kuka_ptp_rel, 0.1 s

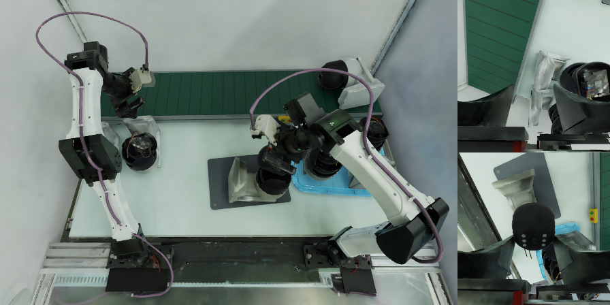R joints 33 78 83 -67 -16 -39, 231 -119 233, 23 48 -84, 96 -27 11, 73. L joints 10 122 133 -86 25 79, 444 348 215, 31 -38 -87, -92 -34 -18, 77. Camera -175 8 951, 51 2 -86, 1 -100 -2

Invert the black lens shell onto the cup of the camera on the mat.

R: PTP_REL {A1 0.37, A2 0.18, A3 0.00, A4 -0.17, A5 0.81, A6 -0.48}
R: GRIP(32.9)
L: PTP_REL {A1 0.16, A2 0.31, A3 0.11, A4 -0.12, A5 -0.63, A6 1.15}
L: GRIP(75.9)
